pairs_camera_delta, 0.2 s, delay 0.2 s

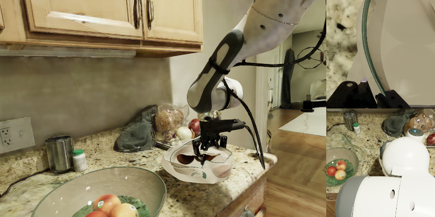R 183 206 752, 7 98 16, -94 12 -32, 61. Camera 366, -6 -98 -17

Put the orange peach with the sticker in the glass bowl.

position x=-2 y=-23 z=-7 rotation rx=+0.0 ry=+0.0 rz=-0.1 grip=-1
